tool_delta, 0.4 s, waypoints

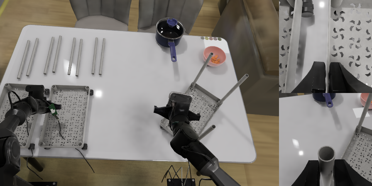R 179 663 324, 7 60 80, 99 4 -12, 13. L -348 863 387, -2 90 44, 100 1 1, 2. Camera 919, 7 88 48, 100 -8 0

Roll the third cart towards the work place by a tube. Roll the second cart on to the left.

R503495505497503495487 L496503502499498503498
